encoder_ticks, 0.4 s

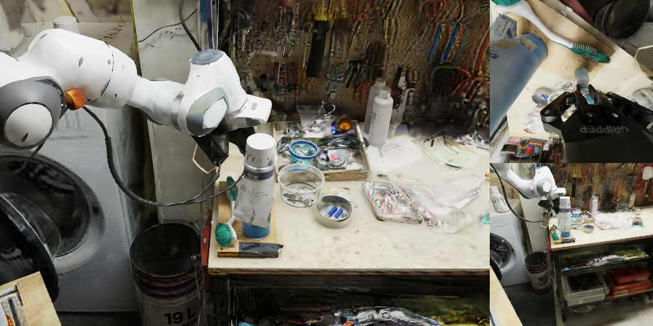R joints -3 14 14 -113 -14 147 23, 678 109 96, 34 -3 -94, 6 100 -1, 26. Camera 117 -809 913, 40 70 -60, 87 -50 0
2011,2212,2205,763,1889,3719,2309,26

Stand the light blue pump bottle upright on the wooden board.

2008,2198,2206,733,1889,3754,2306,41
